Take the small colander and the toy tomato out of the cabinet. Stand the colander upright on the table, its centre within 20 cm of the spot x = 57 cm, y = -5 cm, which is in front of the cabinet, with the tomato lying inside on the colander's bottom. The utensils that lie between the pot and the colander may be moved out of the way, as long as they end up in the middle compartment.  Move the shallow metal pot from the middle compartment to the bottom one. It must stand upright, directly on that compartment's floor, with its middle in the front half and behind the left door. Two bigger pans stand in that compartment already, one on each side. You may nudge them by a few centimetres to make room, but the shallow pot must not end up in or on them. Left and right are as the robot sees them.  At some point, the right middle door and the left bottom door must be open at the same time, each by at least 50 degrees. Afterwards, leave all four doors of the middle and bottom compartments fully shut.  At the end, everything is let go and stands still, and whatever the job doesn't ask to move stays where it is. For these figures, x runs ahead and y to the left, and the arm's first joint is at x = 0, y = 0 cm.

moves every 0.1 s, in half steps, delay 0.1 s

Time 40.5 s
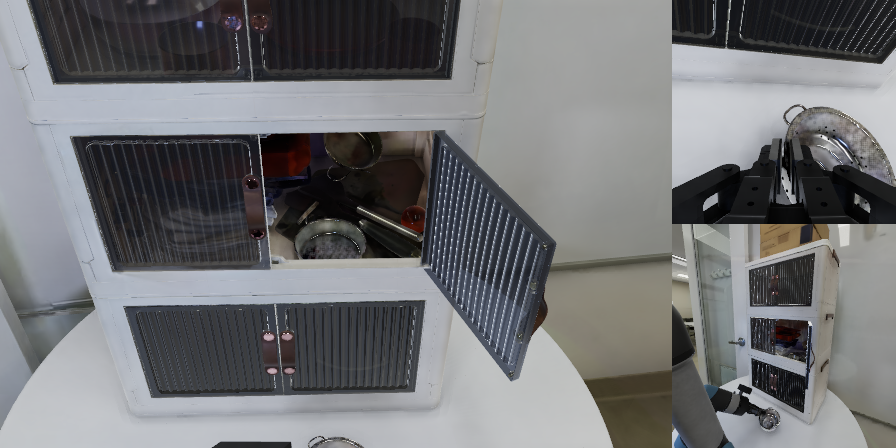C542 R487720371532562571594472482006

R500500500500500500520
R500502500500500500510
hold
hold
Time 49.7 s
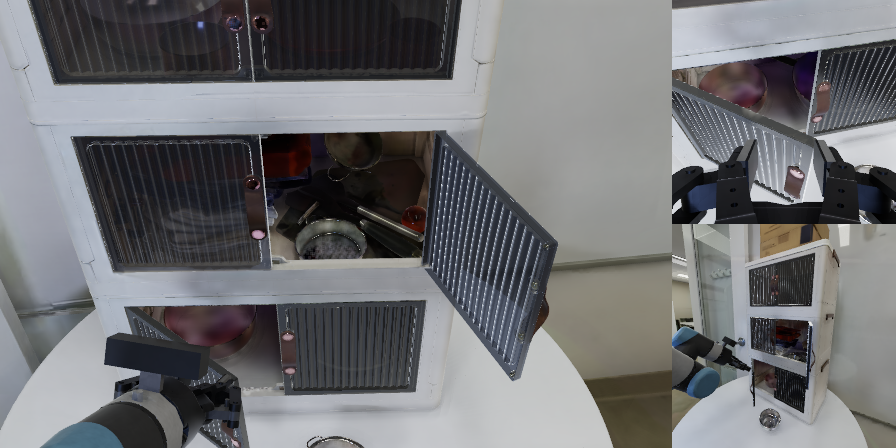C542 R461668369516564575598500480039

R515492527492498502500
R516490530492496502500
R516490530492496502500
R516490530492498502500
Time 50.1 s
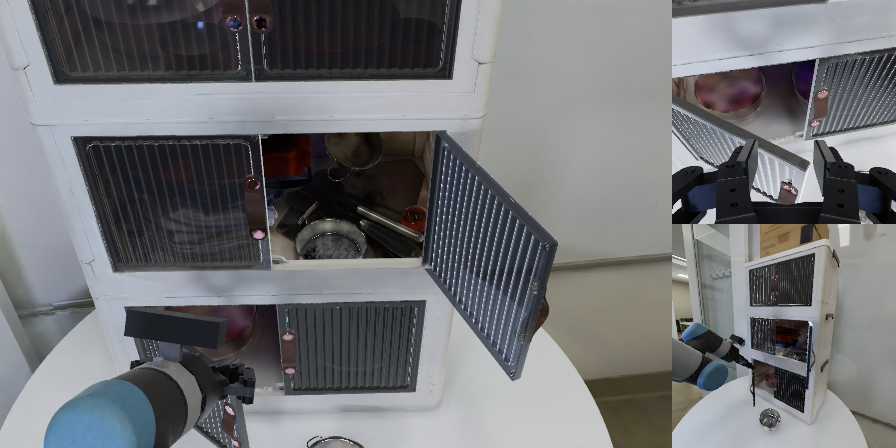C542 R464667374514569571598500482039

R514490529492498502500
R515492532492498502500
R515494532492496502500
R515496532492496502500
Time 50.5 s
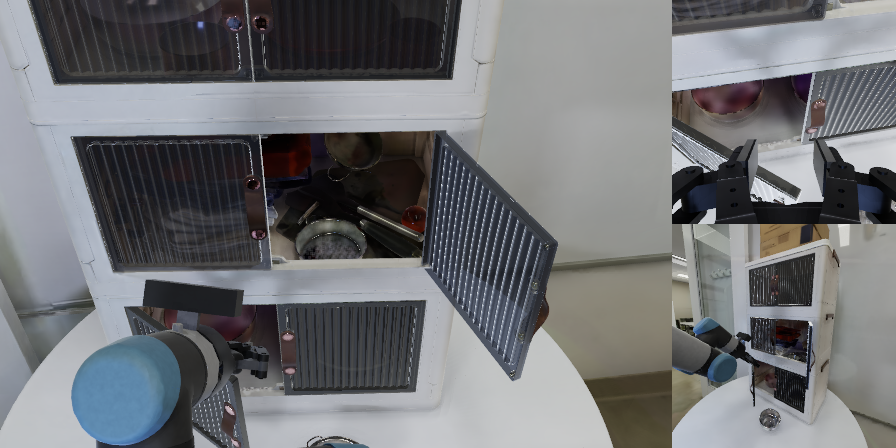C542 R467666379512573567599500483039

R516498530492496502500
R516498530489498502500
R517498531489498502500
R514498526492498502500
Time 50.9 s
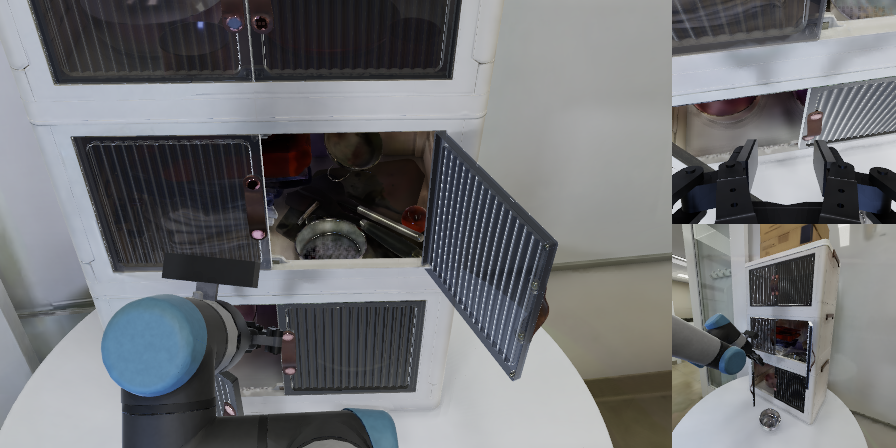C542 R470664384509577563599500485039

R509514518
R504526512497498501500
R503528509
R499528504
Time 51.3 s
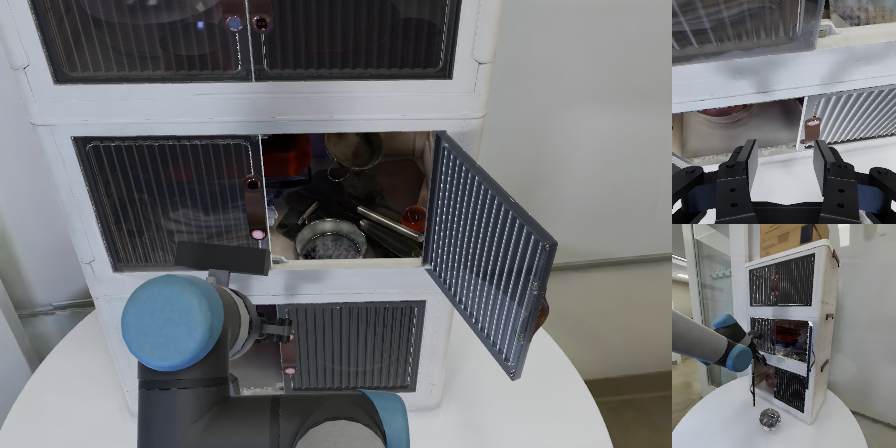C542 R471666387508579561599500486039

R498530499
R497536498
R498538496
R497530498
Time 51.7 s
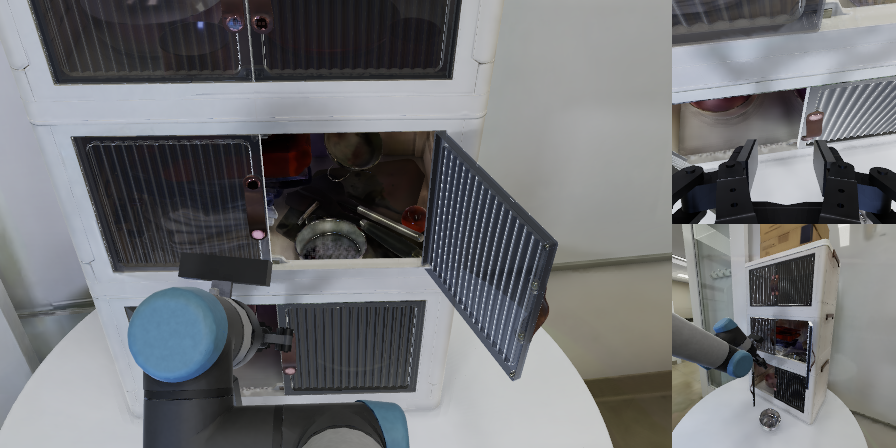C542 R471671387508579561599500487039

R491522489
R485514480
R480514472
R479510474
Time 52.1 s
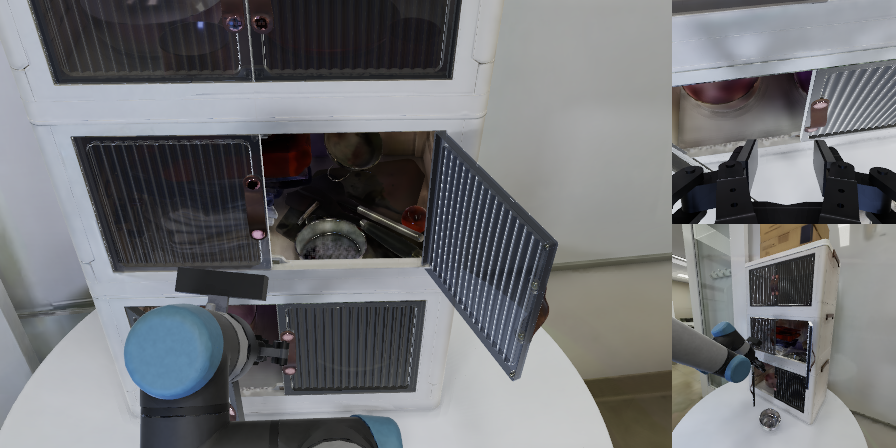C542 R470674384508579561599500487039

R478506475
R478502475
R476500474
R476500474
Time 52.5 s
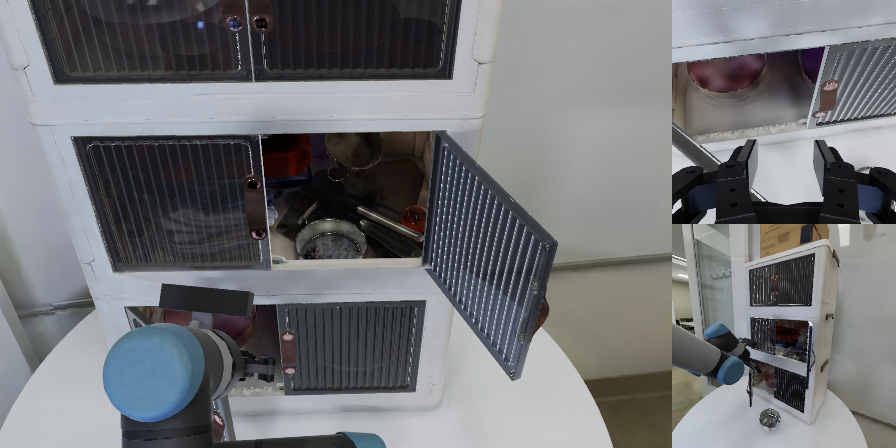C542 R466675380508579561599500487039

R475500476500498500500
R475500476
R475500476
R476500474
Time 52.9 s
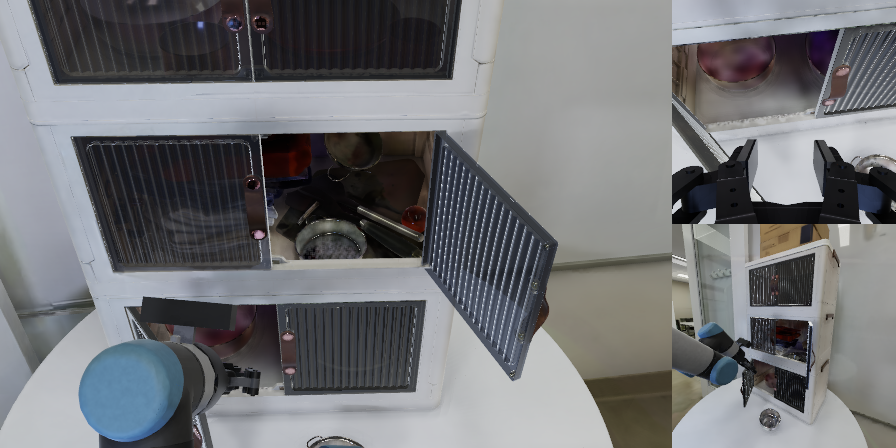C542 R462675375507579560599500488039

R474500478
R472500481
R470500484500498500500
R471500483
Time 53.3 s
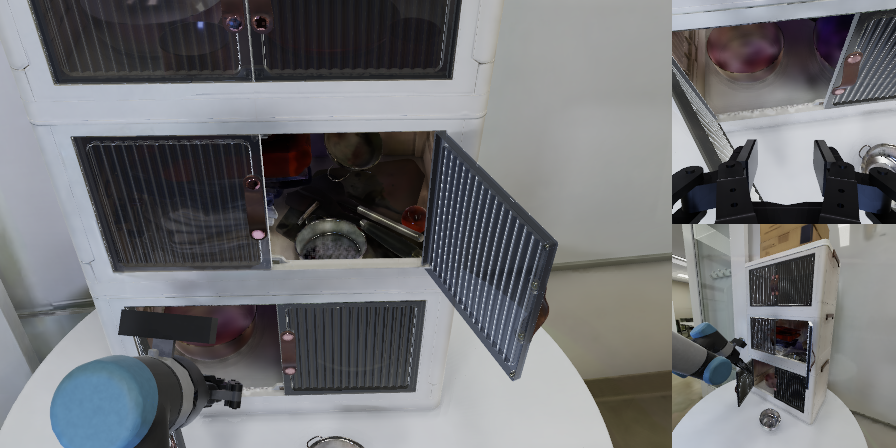C542 R457675372507579561599500488039

R469500481
R469500481
R468500483
R471502483500498500500
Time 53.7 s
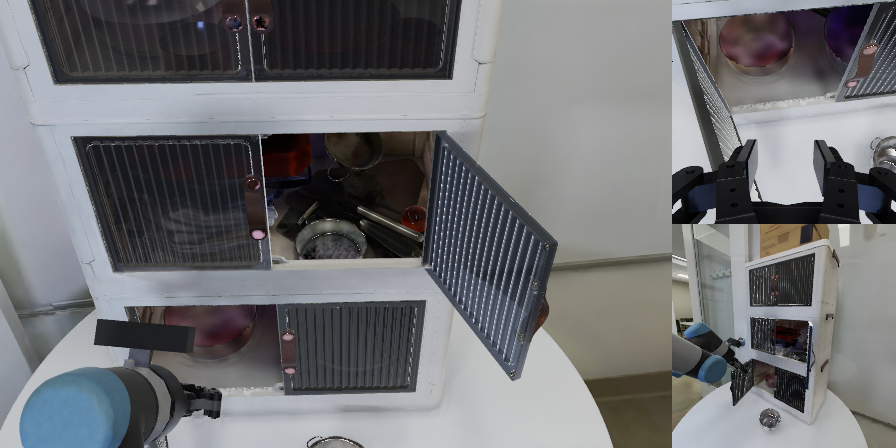C542 R452675369507579561599500489039

R469502486
R468500490
R466500494
R466502494
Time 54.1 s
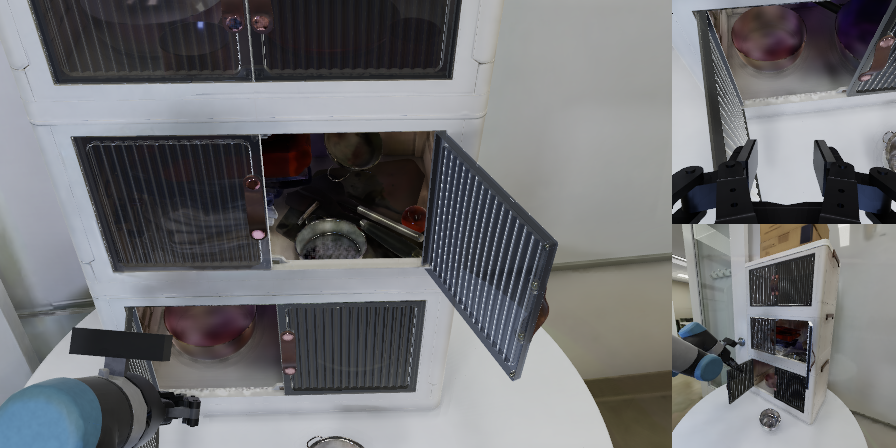C542 R447675366506579561599500490039

R466502494
R465502495500498500500
R466502496
R466504496
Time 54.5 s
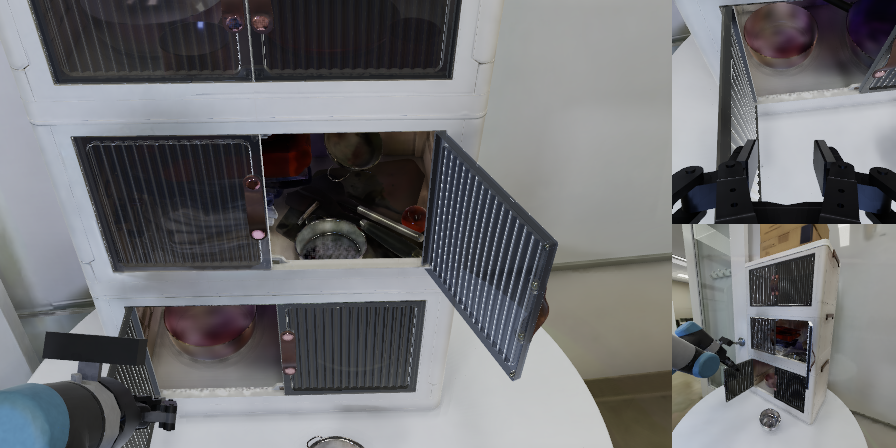C542 R441675365506579561600500490039

R467502499
R466502501
R464502502501498498500
R464504502
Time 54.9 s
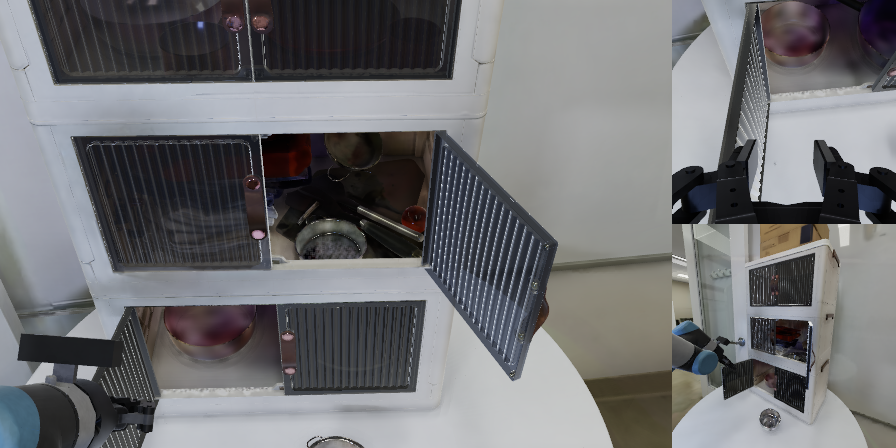C542 R435675365505579561600500491039

R471504504
R495470504
R516438501
R528440502500500500492
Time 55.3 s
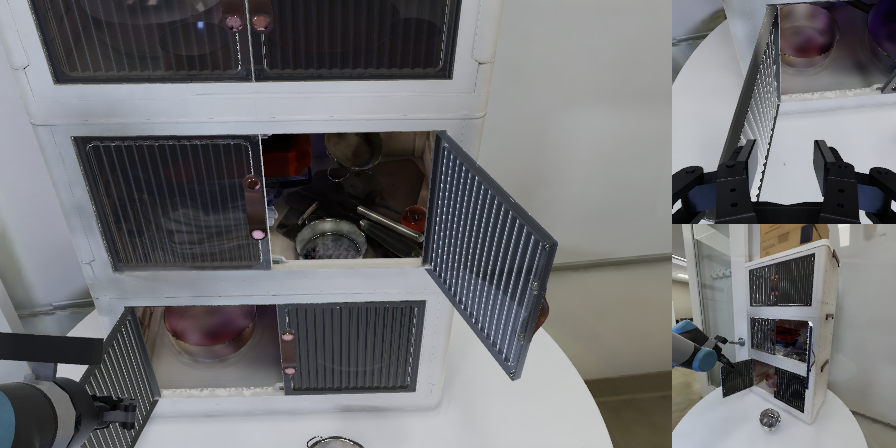C542 R432672365505579561600500491039

R528464502500500500492
R527484504500500500493
R526484501
R523488501
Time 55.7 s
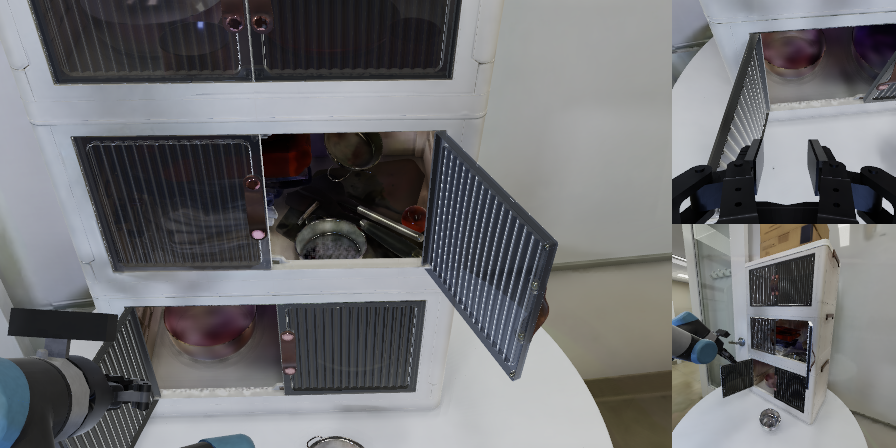C542 R437665365505579561600500491032

R517492500
R516494501500500500488
R517494500500500500488
R519494501500500500489
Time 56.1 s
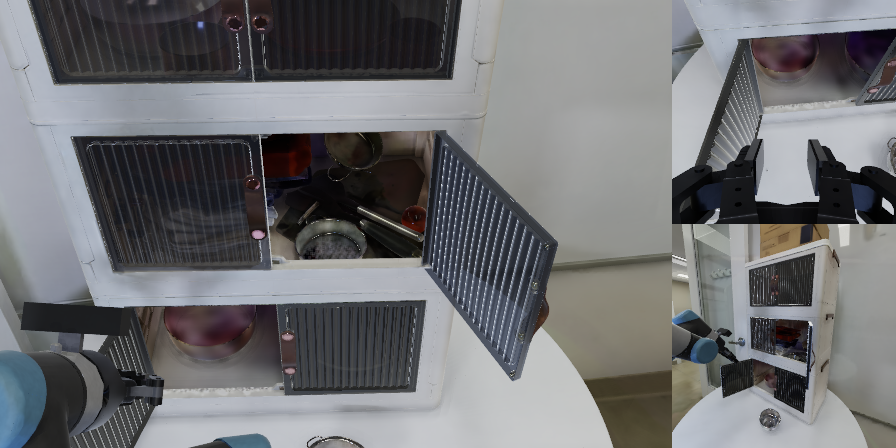C542 R441664365505579561600500491026

R517494500
R514496500
R513496499
R513496499
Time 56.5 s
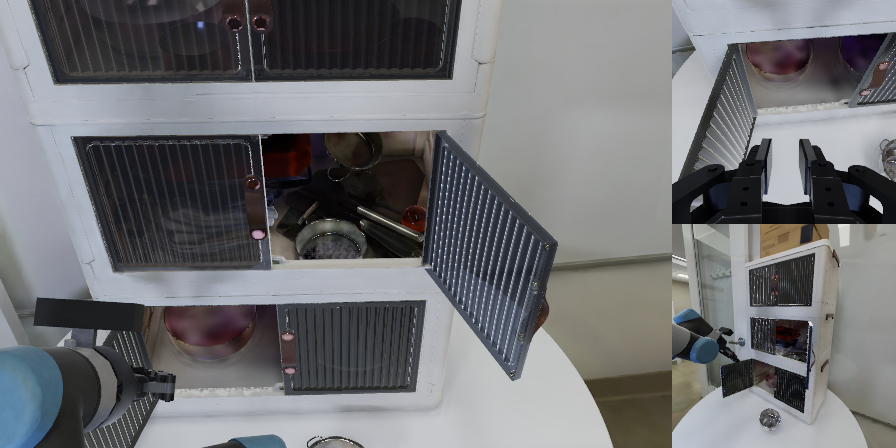C542 R444662365505579561600500491020

R513496499
R510498500
R508498498
R508498498
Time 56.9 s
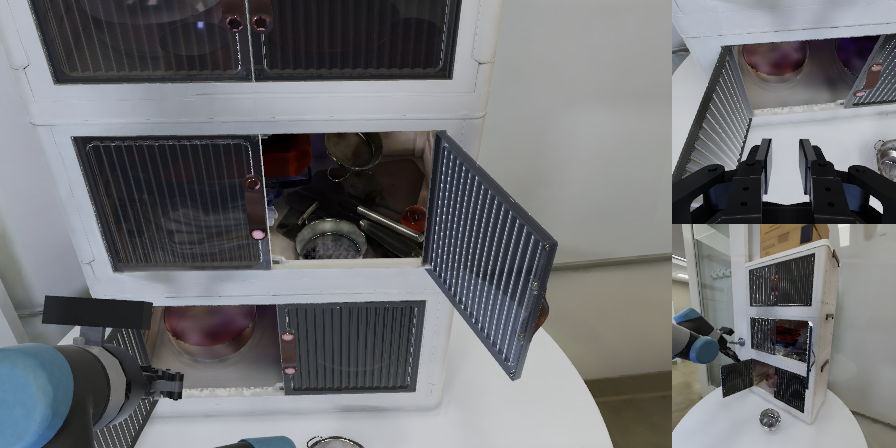C542 R446662365505579561600500491020

R508498498
R507500500
R506498499
R506500499
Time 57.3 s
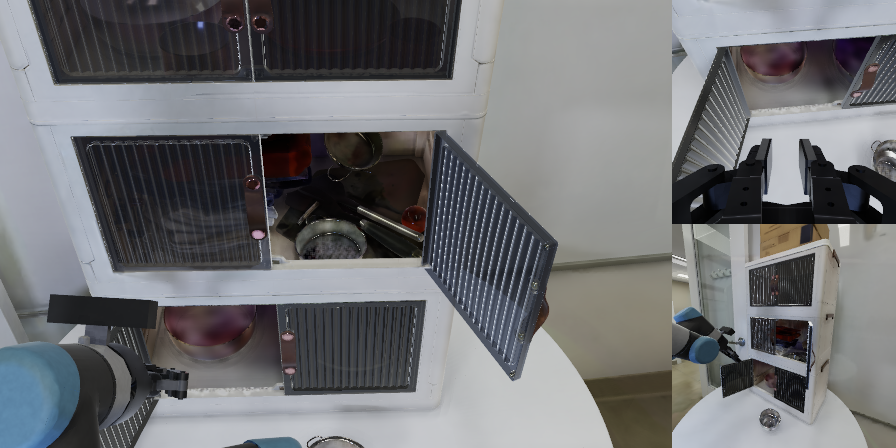C542 R447661365505579561600500491020

R506498499
R506500502
R504498501
R506500499
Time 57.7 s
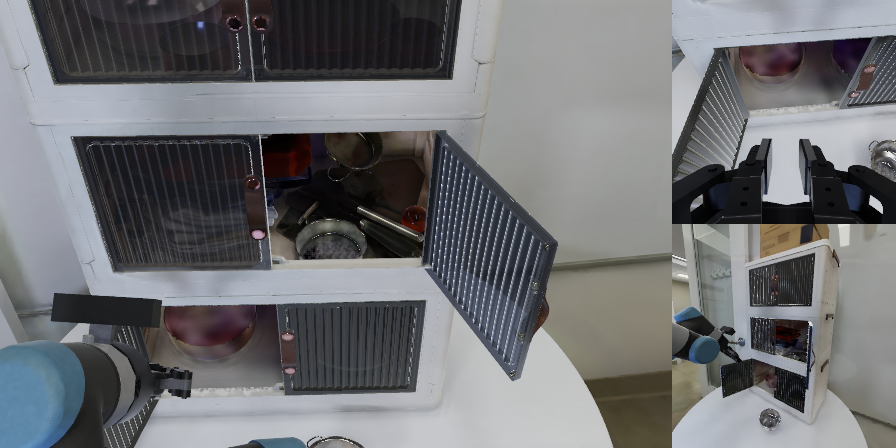C542 R448661365505579561600500491020

R506498499
R507500500
R504498501
R504498501
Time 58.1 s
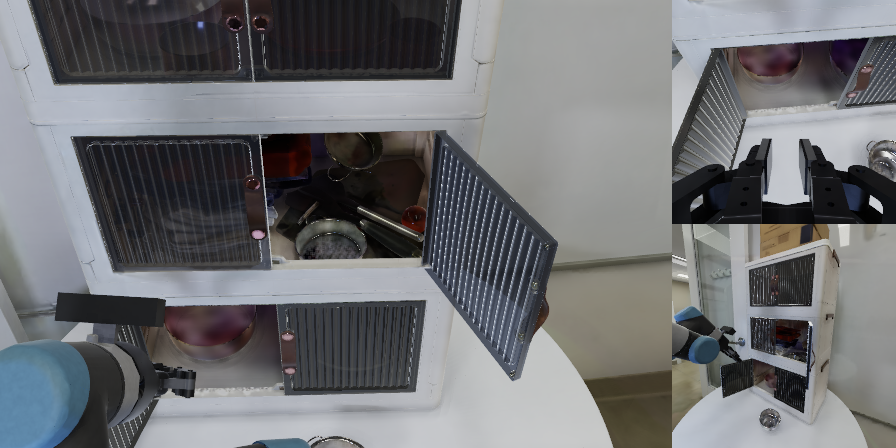C542 R449661365505579561600500491020

R504498501
hold
hold
hold
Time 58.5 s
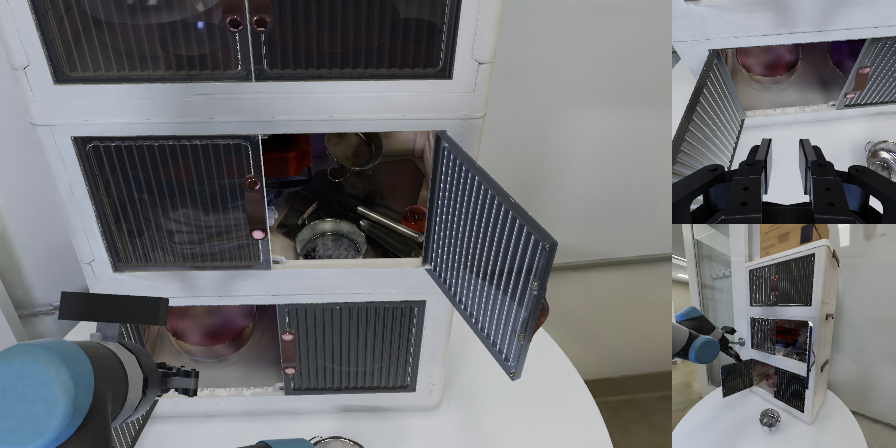C542 R449660365505579561600500491020

hold
R527494528501504503500
R599476596503514507500
R699456670506526509500
R660468631505520506500
R696466628507522507500
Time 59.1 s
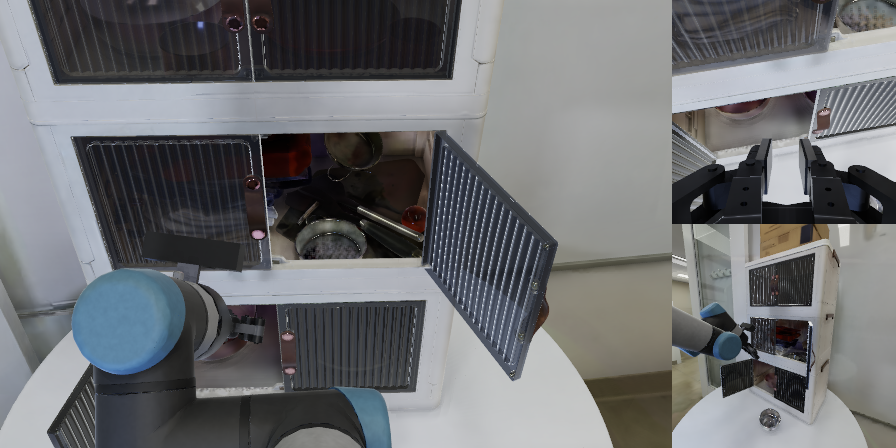C542 R470655383508578562598504482020

R712466615507522507500
R687468598505520506500
R612484549502510504500
R539498517
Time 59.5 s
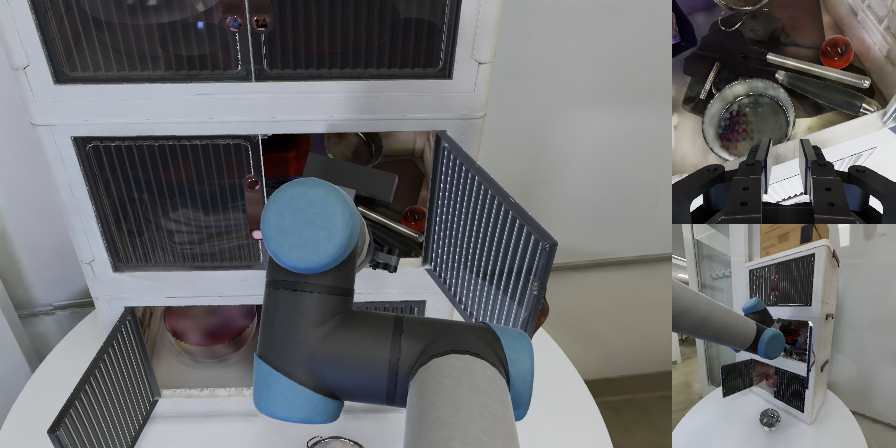C542 R503649401513576564595509470020

R531498514
R501504503
R501504503
R501504503
hold
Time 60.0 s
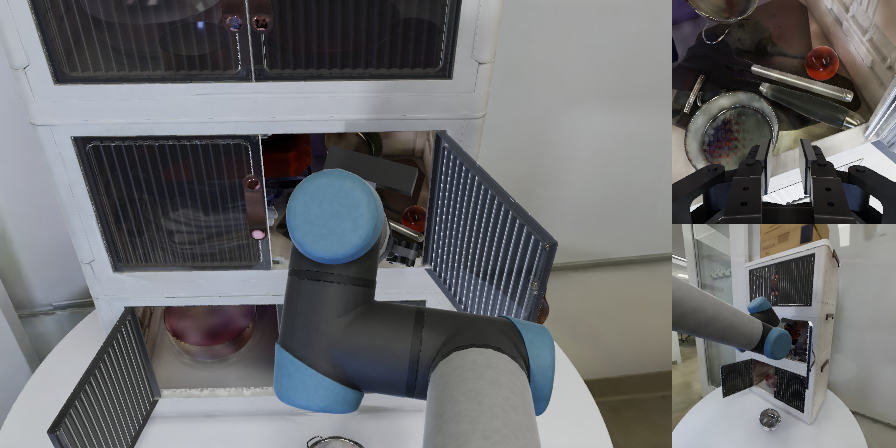C542 R507649403513576564595510469020

hold
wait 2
R499508509497500501500
R498516518493498500500
R499522523490498500500
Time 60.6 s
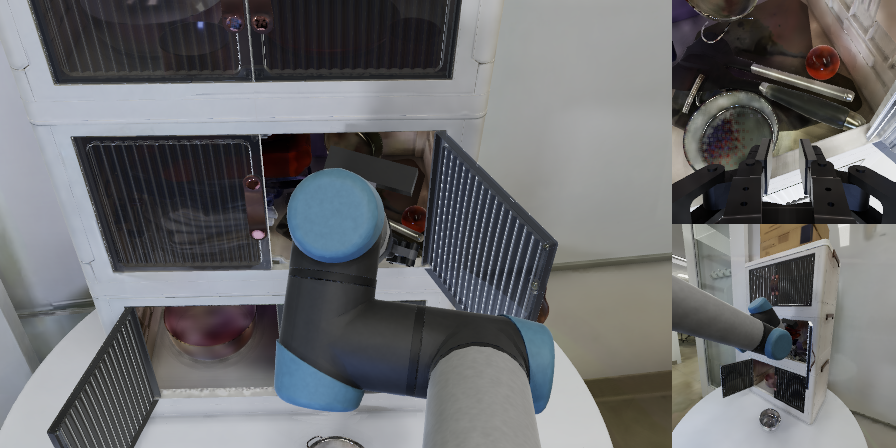C542 R507650404513576563595509469020

R499524523489496502500
R499524523489496502500
R498524525489496502500
R499522523489498502500
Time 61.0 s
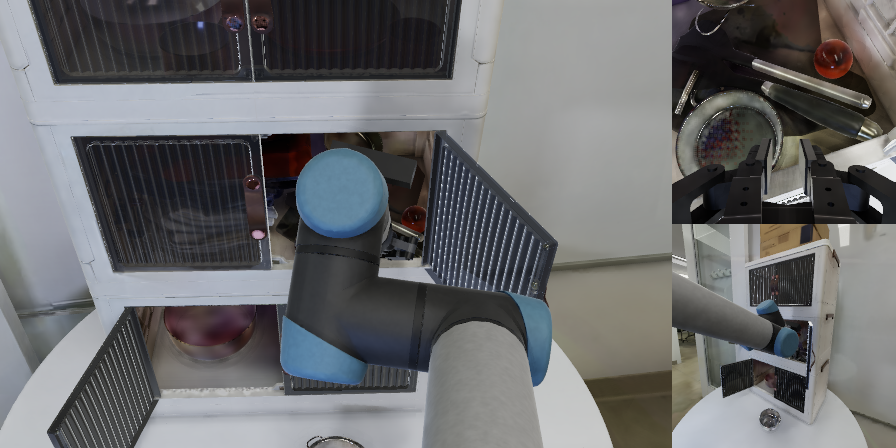C542 R507654409511581558595508471020

R497516515492498502500
R497516515493498500500
R496520517493496500500
R498522518492498502500
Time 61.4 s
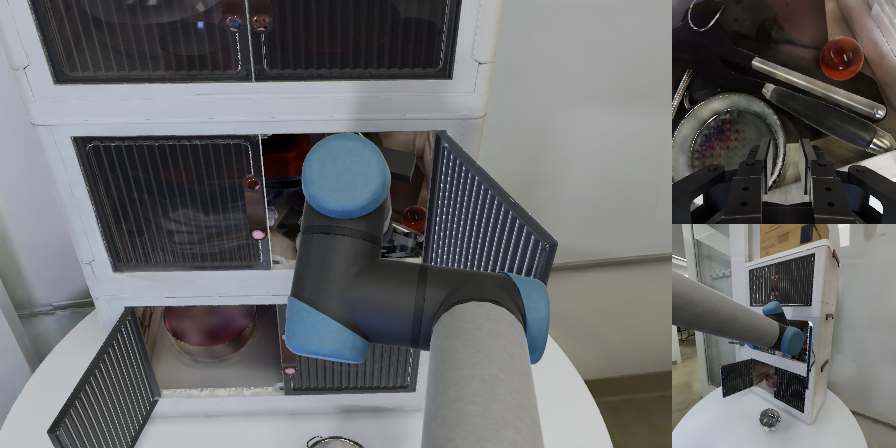C542 R507657412510584554596507472020

R497520515492498502500
R498514511494498501500
R497512508
R498506503
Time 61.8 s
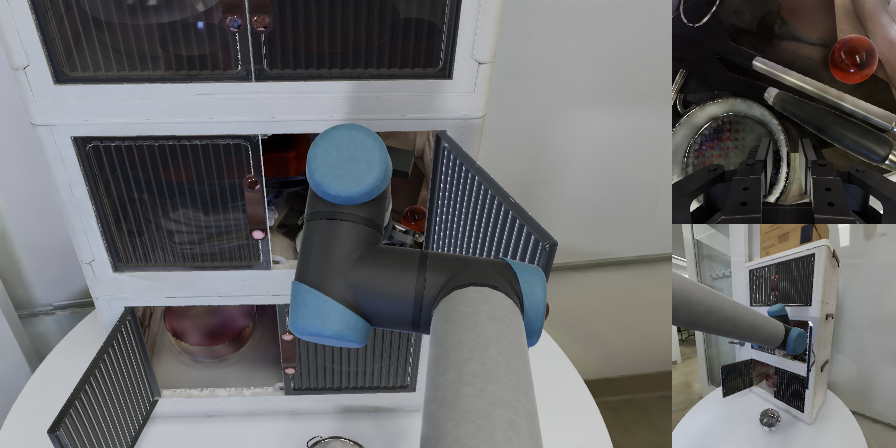C542 R507660415508586550596507473020

hold
R499500502499500502480
R498500499499500502480
R498500499499500502481
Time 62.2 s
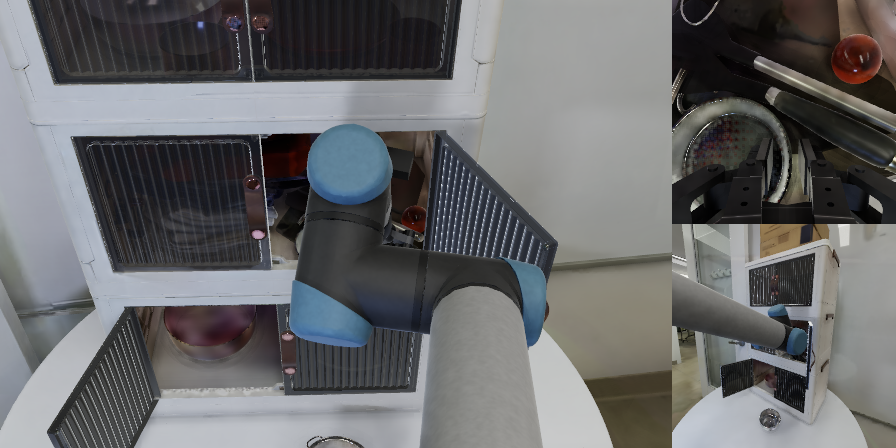C542 R507661415508586550596507473013

R500502500500500500494
R500502500500500500493
R500500500500500500493
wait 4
R500478500510498500493
R499456502520496499493
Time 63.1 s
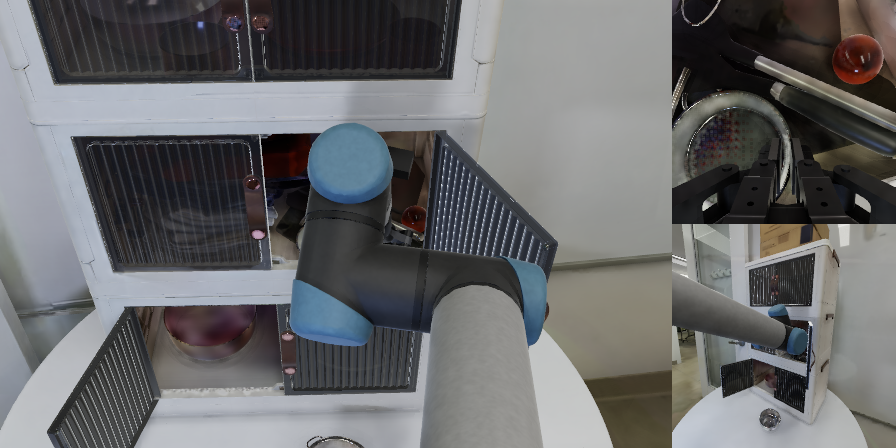C542 R507661415508586550596507473007

R497426491533496498493
R494412481541496497493
R493428478532500495493
R496454488519500496493
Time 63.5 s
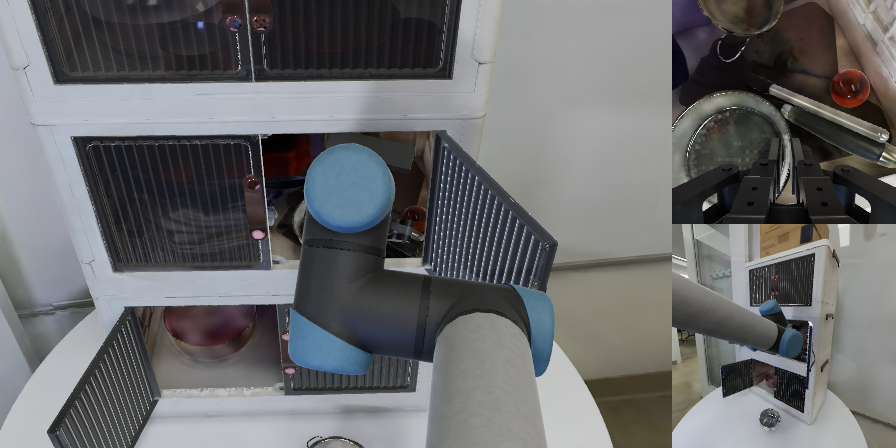C542 R506649413507575566597511477007

R499480494506502499493
R499488497
R499492497
R500492500
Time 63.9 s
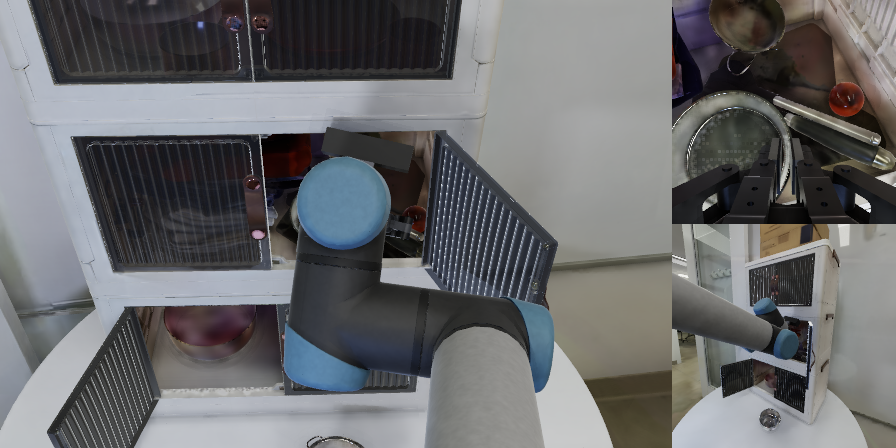C542 R506646412508571570597511477007

R500492500
R500494500
R500496500
hold
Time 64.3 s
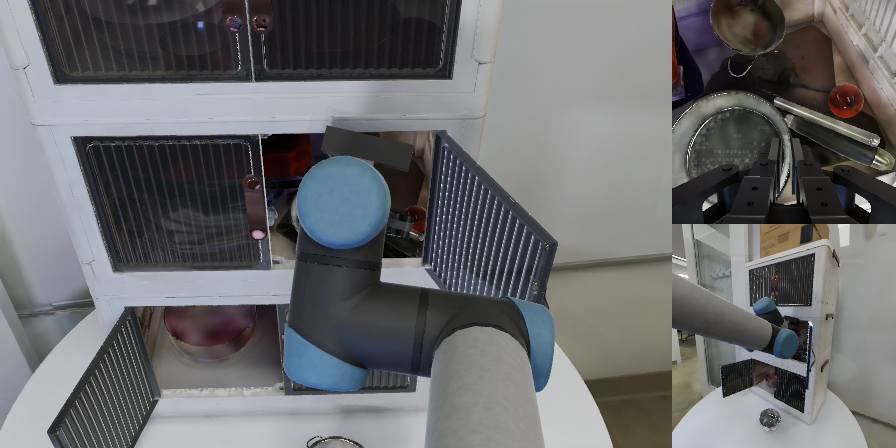C542 R505645412508571570597511477007

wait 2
R498496482500502500493
R492490434498512499493
R484488371497522501493
R479490321497530501493
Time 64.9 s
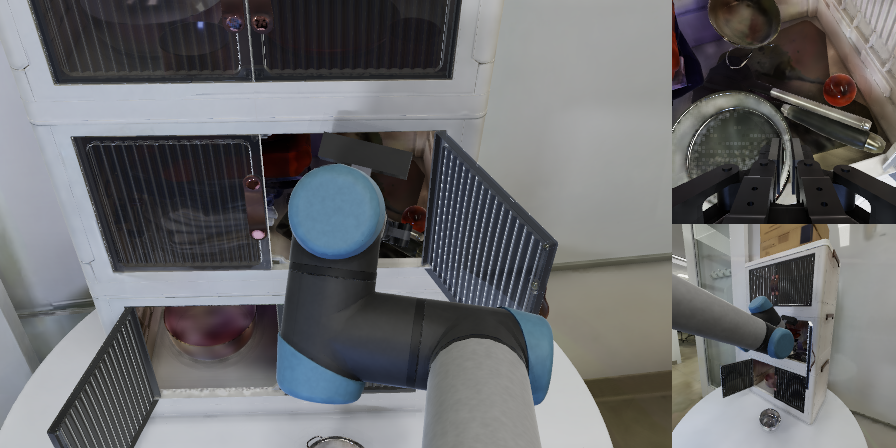C542 R505644405512571569596511473007

R483496302497532501493
R487502320497530501493
R493506375500520500493
R496506442500508500493
